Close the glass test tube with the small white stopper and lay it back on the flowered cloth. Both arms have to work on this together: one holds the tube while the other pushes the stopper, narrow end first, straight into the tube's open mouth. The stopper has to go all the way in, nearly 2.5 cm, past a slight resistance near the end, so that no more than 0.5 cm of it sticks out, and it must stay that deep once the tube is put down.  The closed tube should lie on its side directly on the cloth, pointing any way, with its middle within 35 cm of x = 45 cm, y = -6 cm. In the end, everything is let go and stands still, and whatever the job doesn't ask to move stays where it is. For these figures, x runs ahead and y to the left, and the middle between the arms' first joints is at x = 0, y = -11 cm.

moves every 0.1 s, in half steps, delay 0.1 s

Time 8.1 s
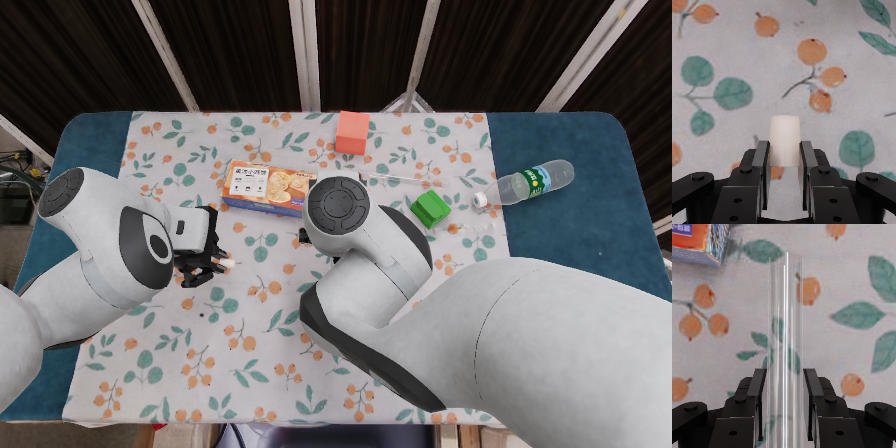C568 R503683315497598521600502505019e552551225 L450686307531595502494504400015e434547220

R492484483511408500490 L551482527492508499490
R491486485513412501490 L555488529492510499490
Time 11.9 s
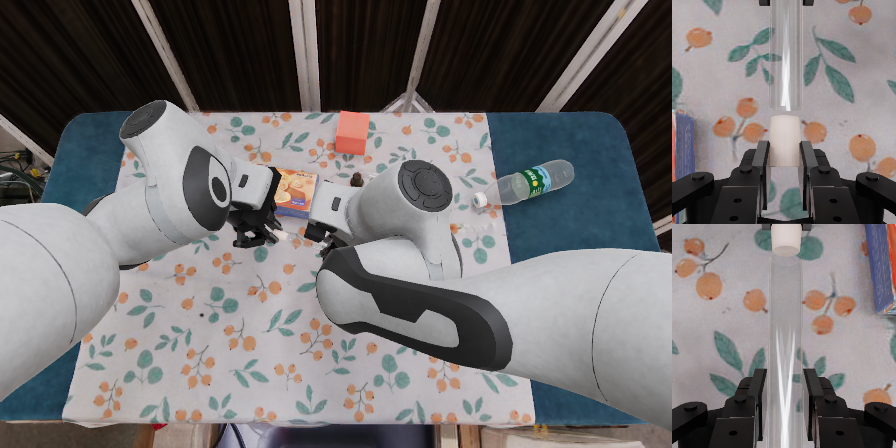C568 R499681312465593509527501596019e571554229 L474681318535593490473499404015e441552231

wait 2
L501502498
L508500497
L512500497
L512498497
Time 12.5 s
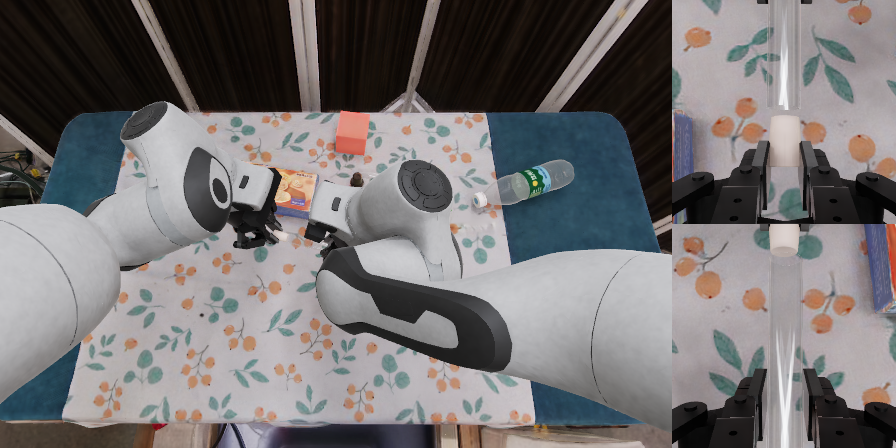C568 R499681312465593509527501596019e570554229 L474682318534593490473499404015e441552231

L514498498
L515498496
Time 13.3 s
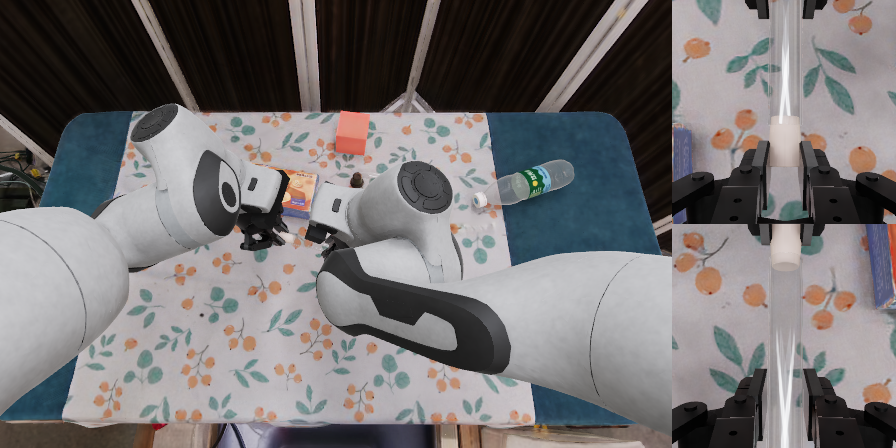C568 R500681311466594509527500596019e570554229 L477682317534593490473499404015e441552230

R495498502 L505498498
R495498502 L505498498
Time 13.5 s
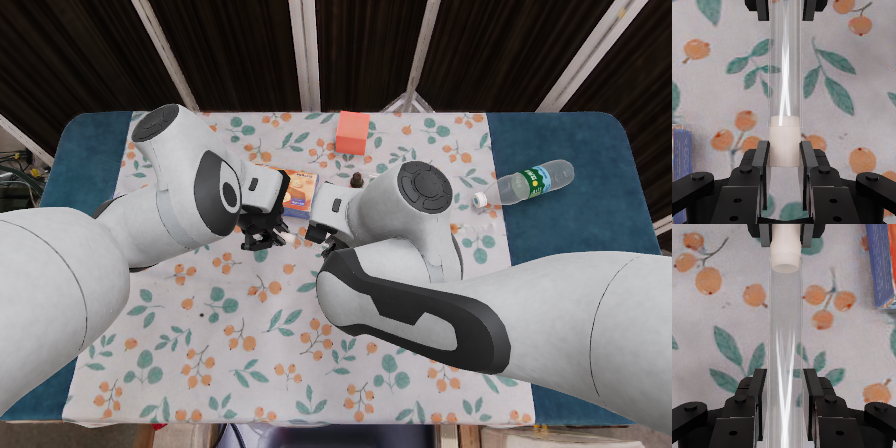C568 R500681311466594509527500596019e570554229 L477682317534593490473499404015e441552230

R495498502 L505498498
R495498502 L505498498
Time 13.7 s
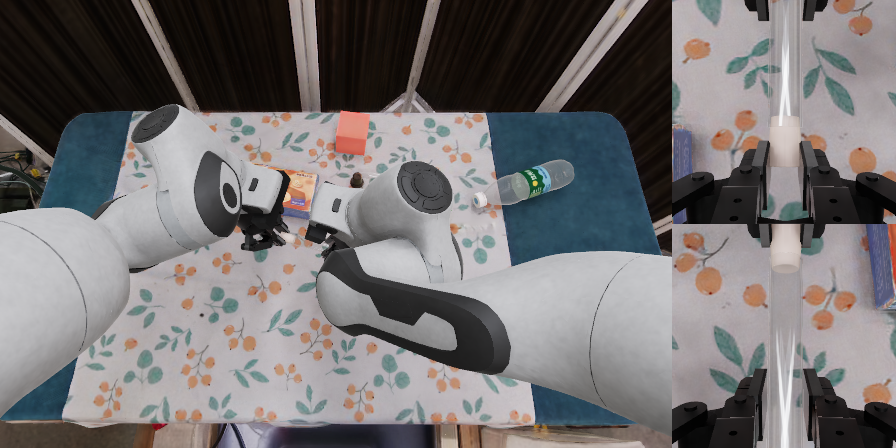C568 R500681311466594509527500596019e570554229 L477682317534593490473500404015e441552230

R497498503 L504498500
R497498503 L504498500
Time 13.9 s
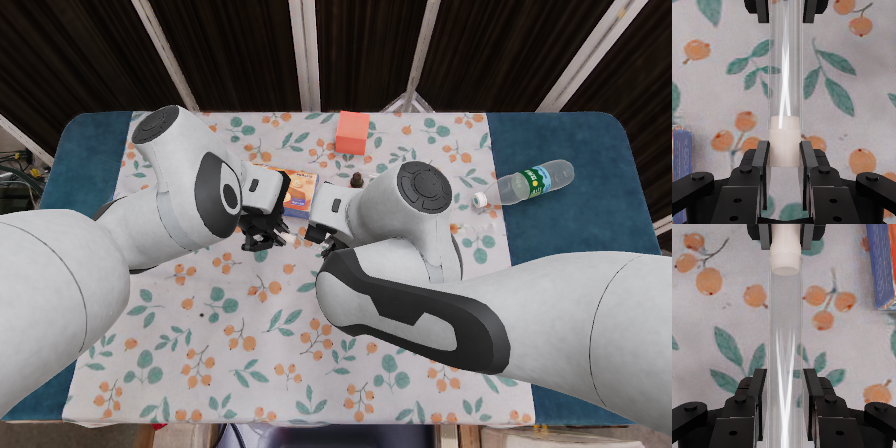C568 R500681311466594509527500596019e570554229 L477682317534593490473500404015e441552230

R497498503
hold
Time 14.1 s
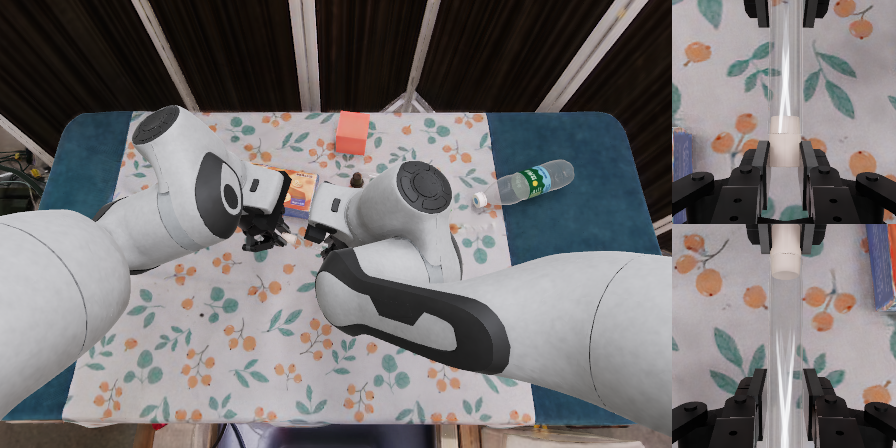C568 R499681311466594509527500596019e570554229 L478682317535593490473500404015e441552230

hold
hold
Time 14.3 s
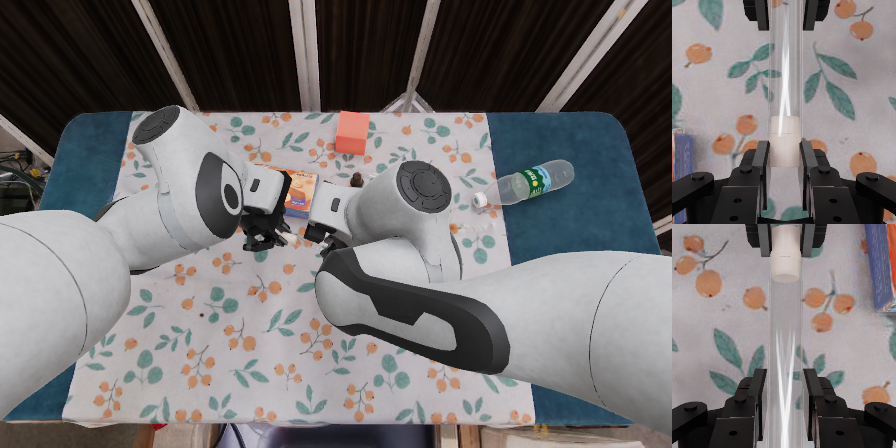C568 R499680312466594509527500596019e570554229 L478681317535593491473500404015e441552230

L497500501500500500514
L497500501500500500514
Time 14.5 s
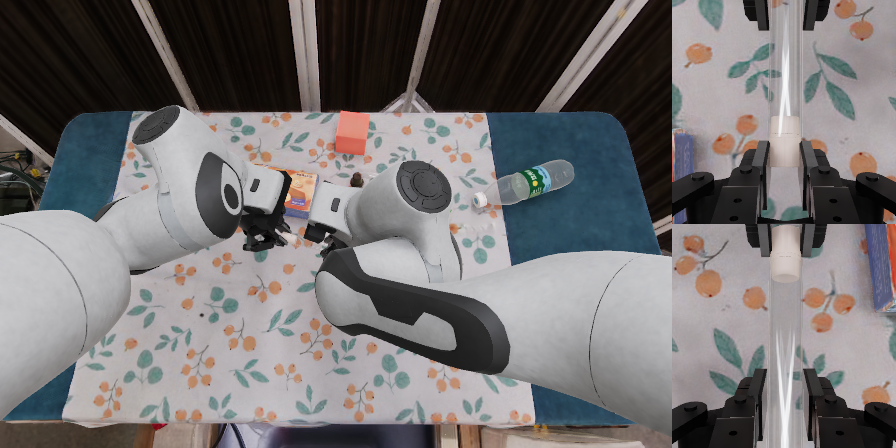C568 R499680312466594509527500596019e570554229 L478681317535593491473500404015e441552230

L497500501500500500514
L498500499500500500505
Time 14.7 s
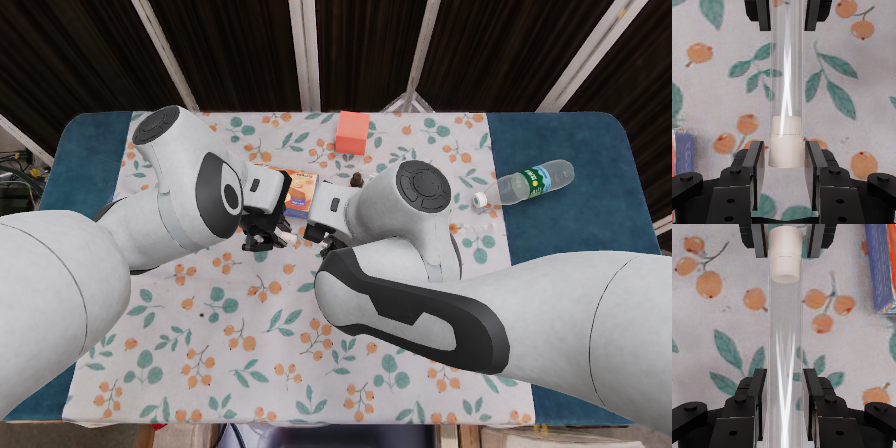C568 R499680312466593509527500596019e570554229 L478681317535593491474500404026e441552230

R504504500 L496500500
R507504499 L495500502
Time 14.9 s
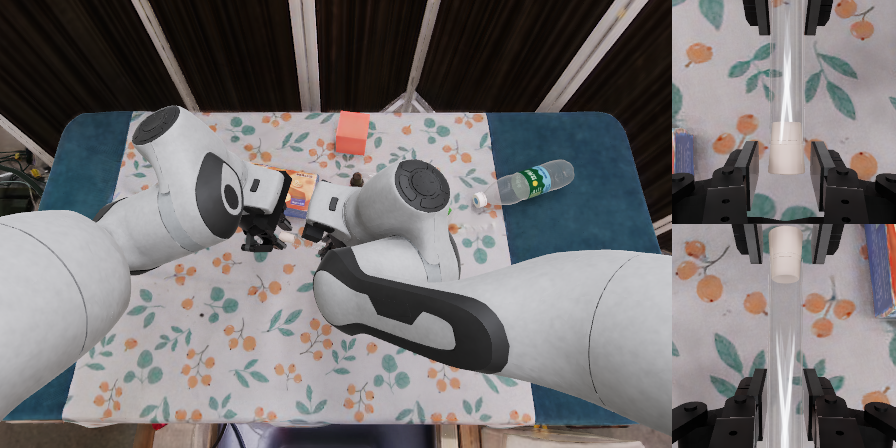C568 R498680312465593509527500596019e570554229 L478681317535593491474500404029e441552230

R507504499 L485500504
R509504500 L475500507
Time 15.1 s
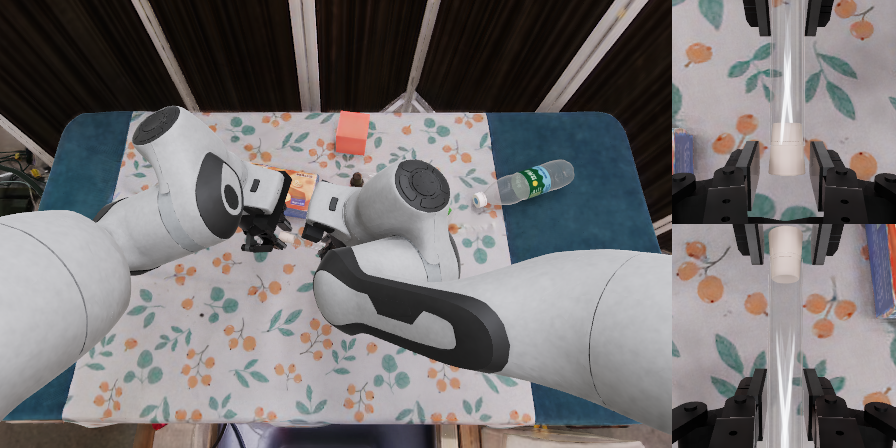C568 R498680312465593509527501596019e570554229 L478682317535593491474500404029e441552230

R508504501 L470500509
R506502501 L465500511
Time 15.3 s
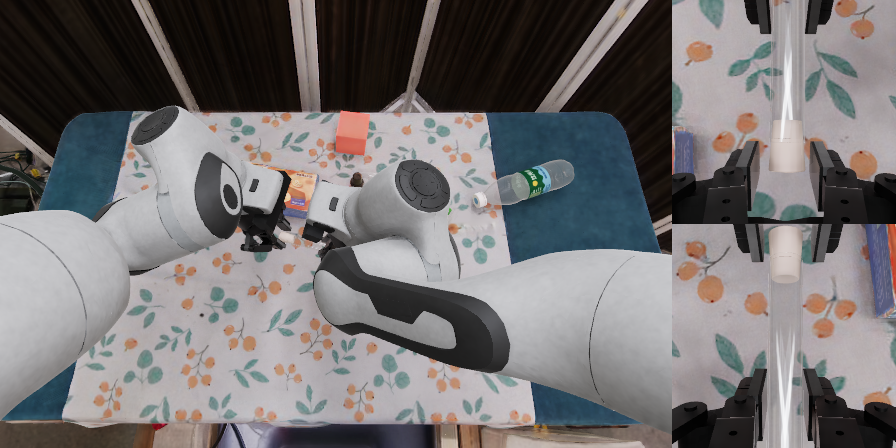C568 R498680312465593509527501596019e570554229 L477682317535593491474500403029e441552230

R504502500 L470500509
L476500505
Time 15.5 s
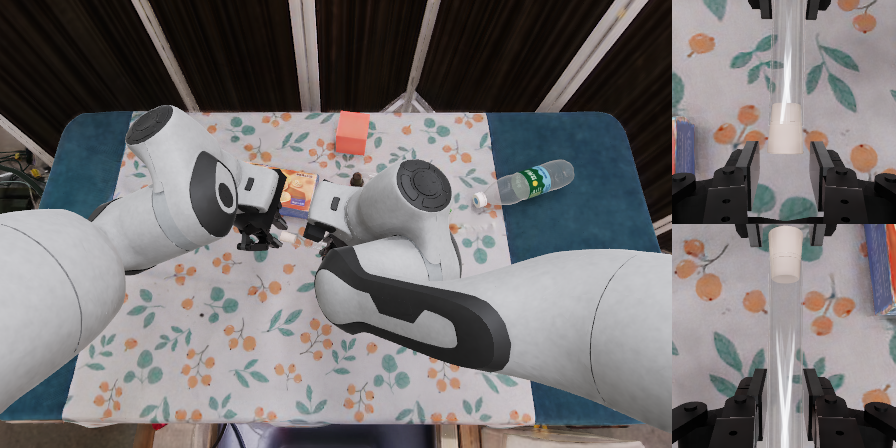C568 R499680312465593509527501596019e570554229 L476682318535593491475500403029e441552230

L483500503
L486500502499506497500
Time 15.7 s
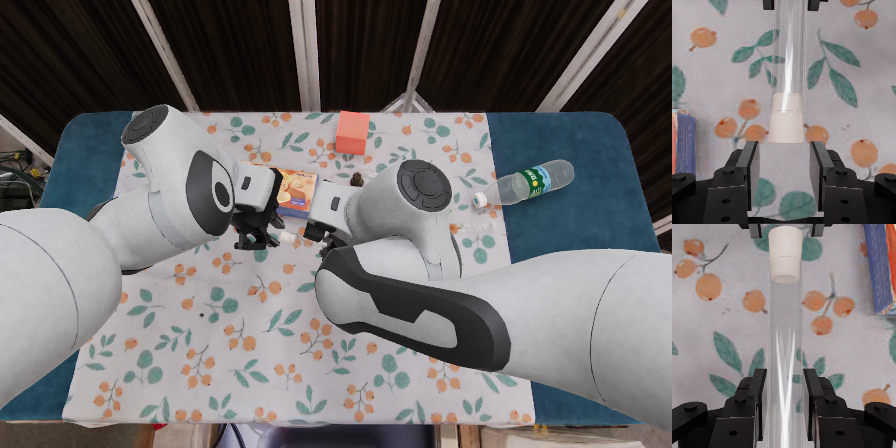C568 R499680312465593509527501596019e570554229 L475682318535593492476500403029e441552230

L487500501499506497472
L487500501499506497472
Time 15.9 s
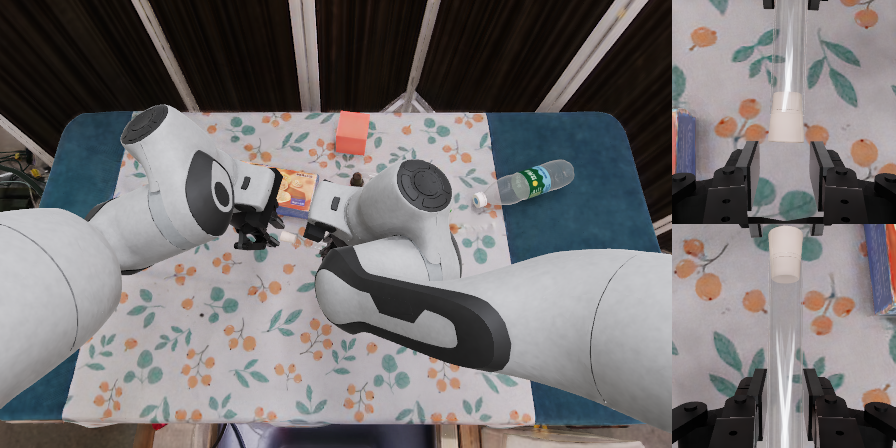C568 R499680312465593509527501596019e570554229 L474682318535593492476500403027e441552230

L491500500498506499475
L496500500498504499485
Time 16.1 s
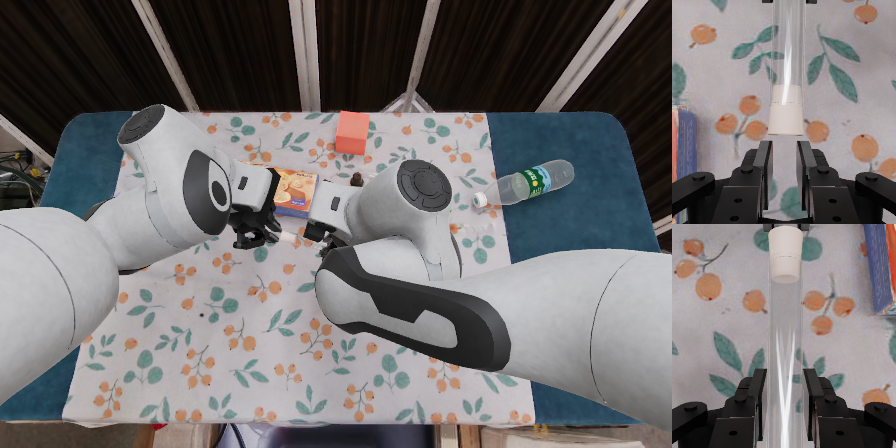C568 R499680312465593509527501596019e570554229 L473682319535593492475501403010e440552230

L500500500498504499495
hold
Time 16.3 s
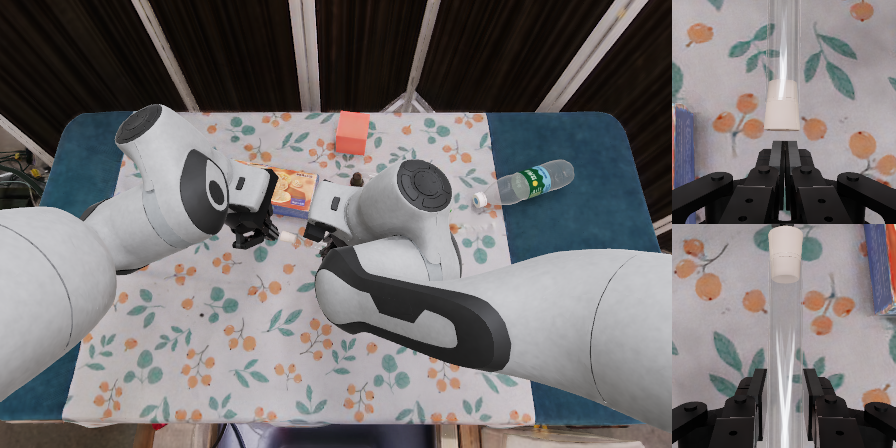C568 R499680312465593509527501596019e570554229 L473682318535593491474501403001e440552230

L508500501
L513500501
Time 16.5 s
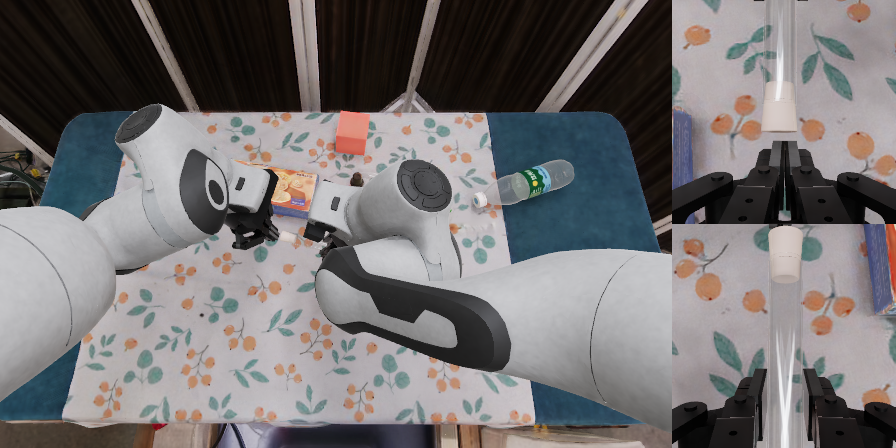C568 R499680312465593509527501596019e570554229 L473682318535593491473500404001e440552230

L518500499
L526502496
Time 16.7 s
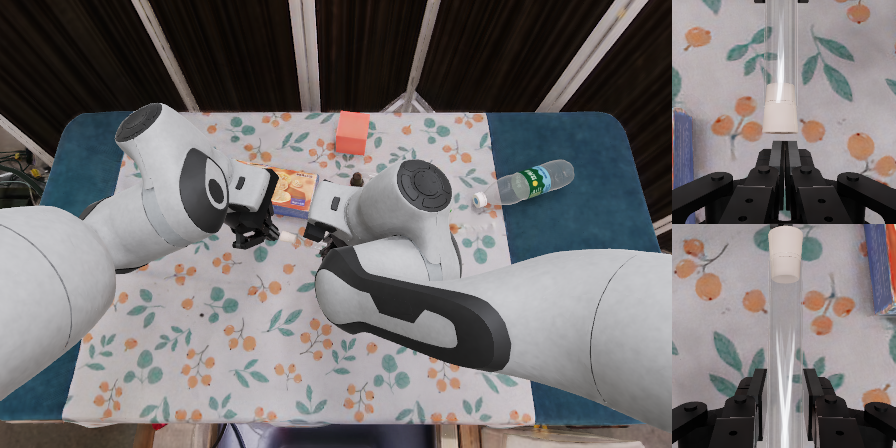C568 R499680312465593509527501596019e570554229 L473681318535593490473500404001e440552230

L531502494
L534502493
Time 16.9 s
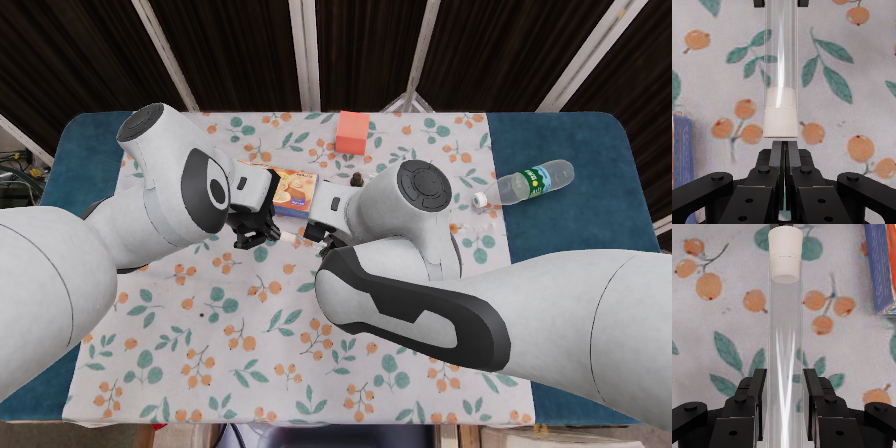C568 R499681312465593509527501596019e570554229 L474681318535593490472500404001e440552230

L530502496
L528502497
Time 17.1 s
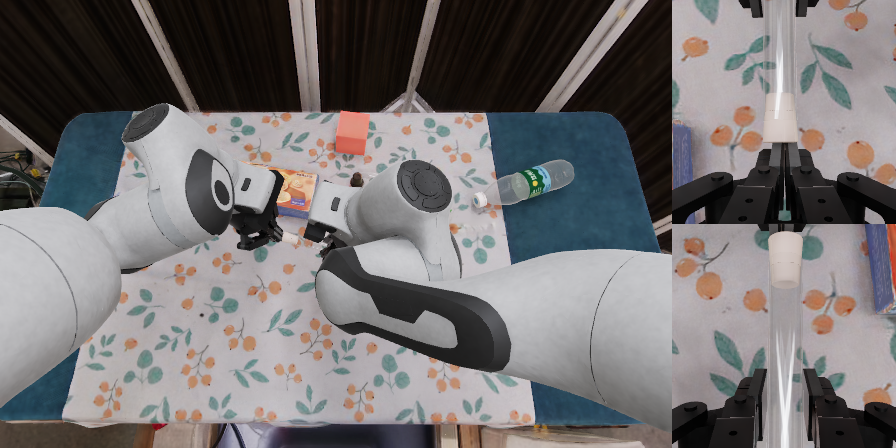C568 R499681312465593509527501596019e570554229 L476681317535593490471500404001e441552230

L522502499499494502499
L520502500499494502499
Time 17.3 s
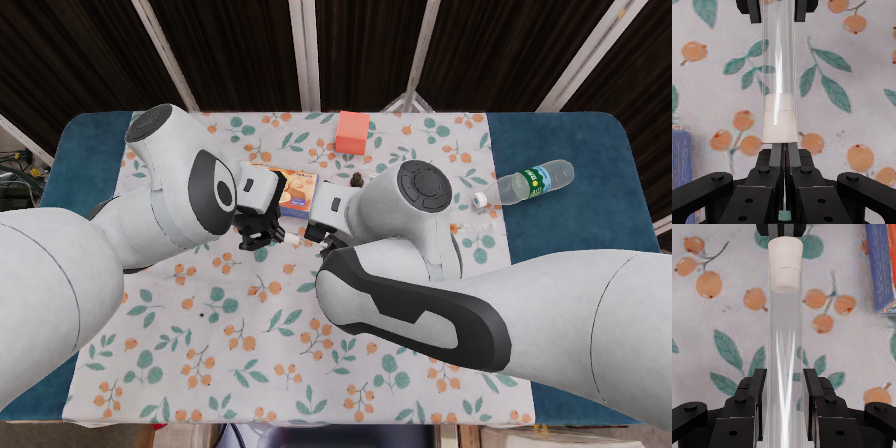C568 R499681312465593509527501596019e570554229 L476681317535593489471500404001e441552230

L518502499499494502499
L518502499499494502499
L518502499499494502499
L518502499499494502499
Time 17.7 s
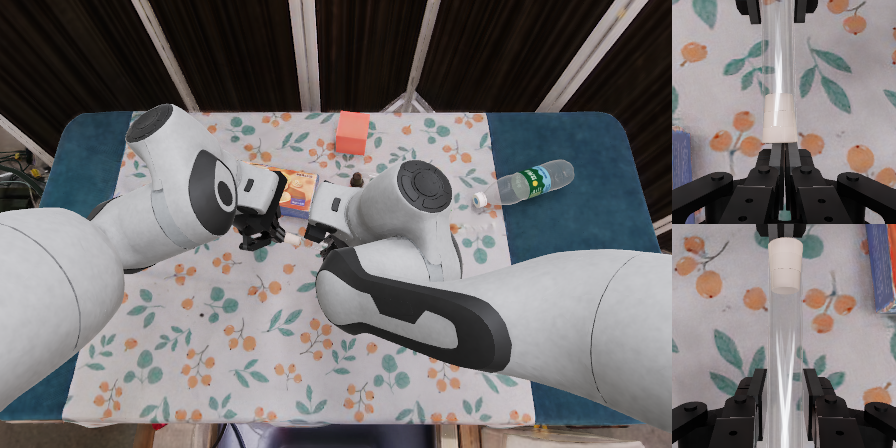C568 R499681312465593509527501596019e570554229 L476681317535593489471500404001e441552230

L515502500
L510502502
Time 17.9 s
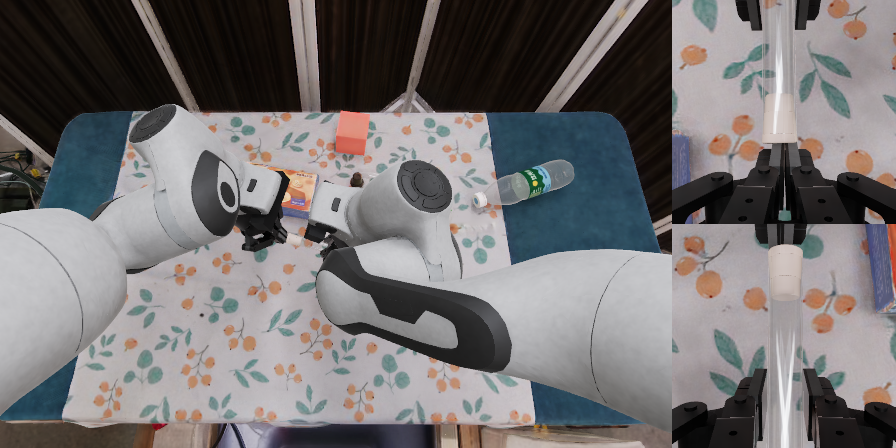C568 R499681312465593509527501596019e570554229 L477681317535593489472499404001e441552230

L507502503
L505502502
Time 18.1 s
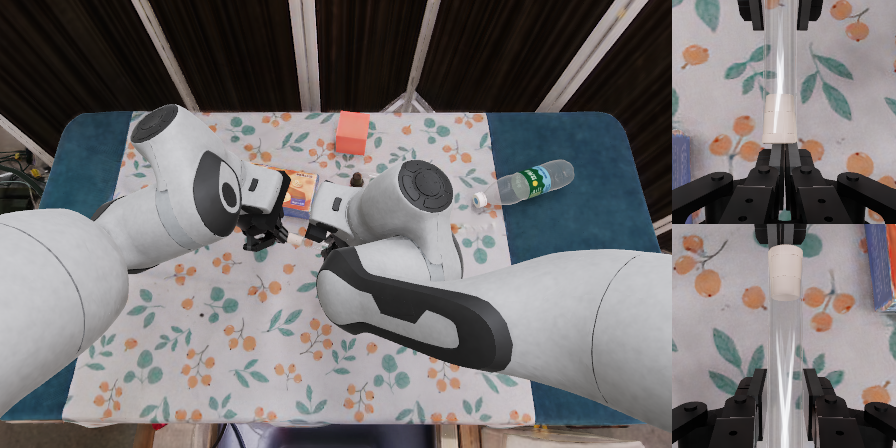C568 R500681312466593509527501596019e570554229 L478681317535593489473499404001e441552230

R496498498 L505502502
R495498498 L504502502
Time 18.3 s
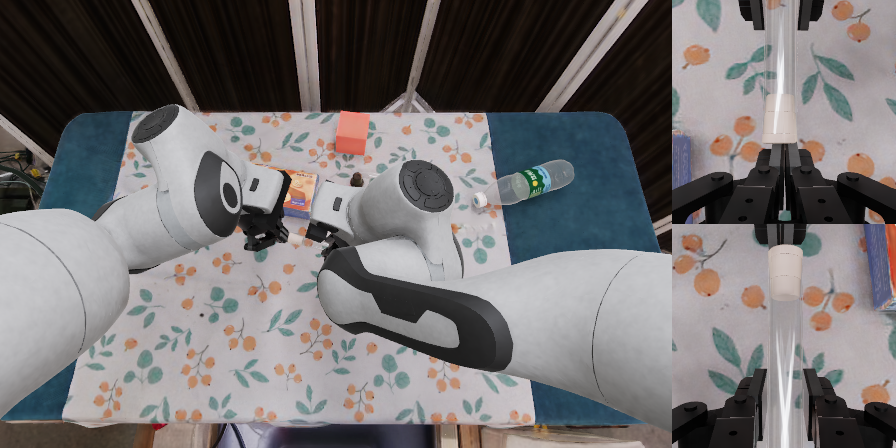C568 R500681312466593509527501596019e570554229 L478681317535593490473499404001e441552230

R495498498 L504502502
R495498498
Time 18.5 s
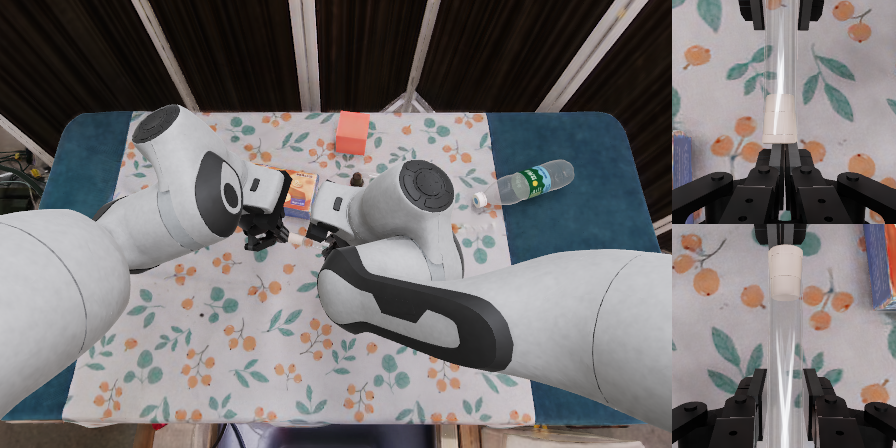C568 R500681312466593509527501596019e570554229 L478681317535593490473500404001e441552230

R495498498
R493498497 L488500503
R493498497 L473500508
R495510498 L443492516
R495522498 L415482524
R505552498 L397464529500502500540
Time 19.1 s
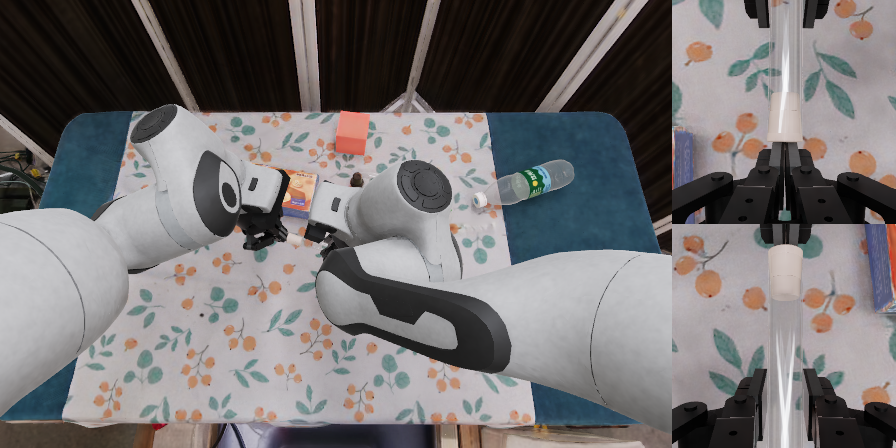C568 R499681311466593509526500596019e570554229 L477681318535593491474500403001e441552230

R517582501 L390448526500504500540
R528604501 L403438516499506497540
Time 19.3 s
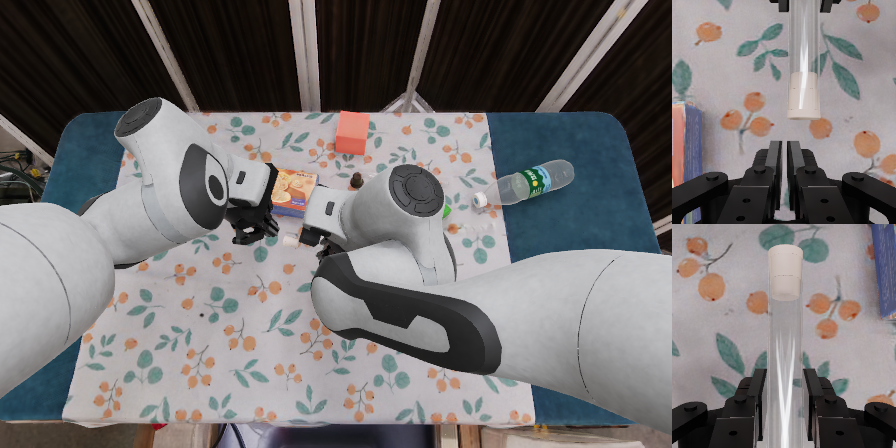C568 R498683311466594510525499597019e569555231 L471680321534594492476500403010e440552230

R529614500 L421432506499506497540
R523608502 L443440496499506497540
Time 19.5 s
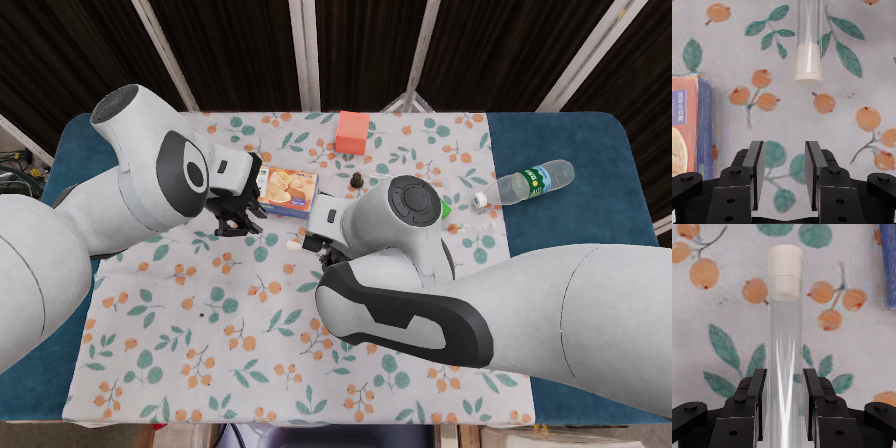C568 R499689311467594510525499597019e569557235 L466676323535594492476501403028e438551230

R518600504 L457450489498508499540
R515584506 L465466485498508499540
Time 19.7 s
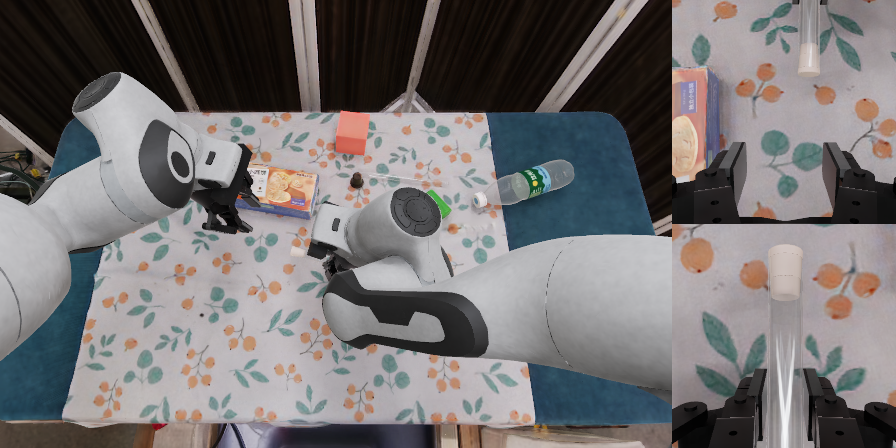C568 R500696310466594510525499597019e569561240 L464672324535593493476501403047e437551228

R513570510 L468478484498506499534
R512552516 L465486485496504498524
